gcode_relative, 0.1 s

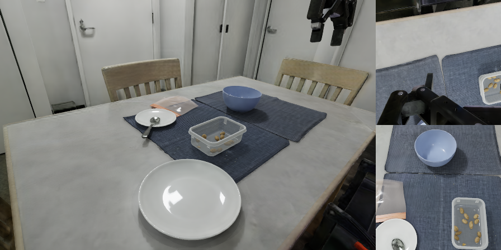R 363 -84 281, -16 13 -98, 19 98 10, 88. Camera 183 504 323, 66 -59 -47, -65 -76 5

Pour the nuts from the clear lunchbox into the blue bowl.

G91 G1 X2.4 Y5.0 Z-3.0 A-0.5 B0.4 C1.8 S78.4
